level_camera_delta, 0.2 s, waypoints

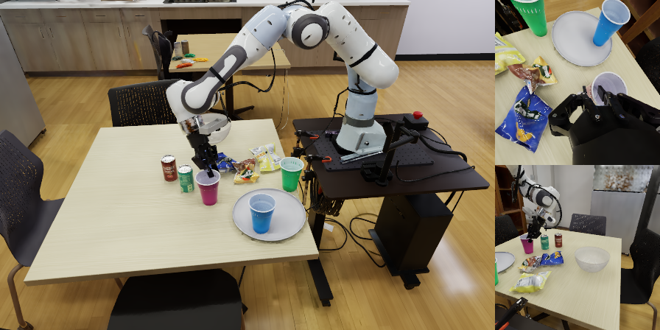R -128 750 961, 38 85 -36, -41 -19 -89, 33. Camera 859, 0 60 80, 100 0 0

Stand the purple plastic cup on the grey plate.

R506501499498499501474
